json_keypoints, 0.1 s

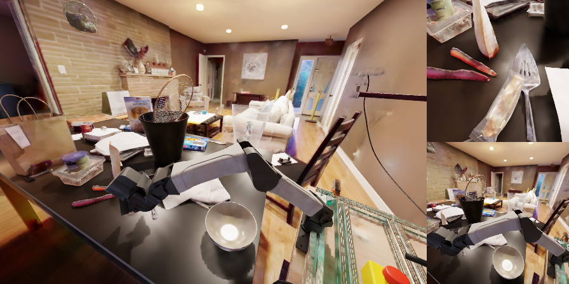R 522 339 60, 85 -22 -49, -30 -95 -10, 64. Camera 84 504 486, 54 -74 -40, -80 -60 4
{"arm": {"points": [420.2, 365.3, 118.2, 534.4, 378.6, 64.0, 509.0, 299.3, 55.6]}}

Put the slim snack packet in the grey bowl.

{"arm": {"points": [440.3, 363.3, 108.4, 556.4, 377.8, 57.9, 531.2, 296.5, 49.1]}}
